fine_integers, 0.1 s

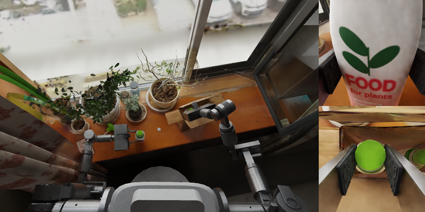R 533 -179 249, 45 18 -88, 37 -93 0, 30. L 411 134 94, 12 -98 -16, -99 -11 -6, 57. Camera 71 20 1309, 42 0 -91, 1 -100 1
53321,-17941,24874,-29038,-5639,-7434,2969,41060,13420,9392,13920,-13124,12540,5740

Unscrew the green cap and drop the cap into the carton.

53382,-17835,23481,-29091,-5650,-7260,0,40964,13246,9717,13981,-13307,12547,1771
